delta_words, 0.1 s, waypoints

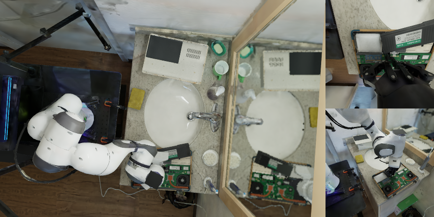R -34 1455 -247, 1 100 -1, 100 -1 -6, 19. Camera 1512, 0 100 5, 100 0 0

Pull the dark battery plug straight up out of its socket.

R left 5 down 10 tipaway 1 tipleft 1 close 19
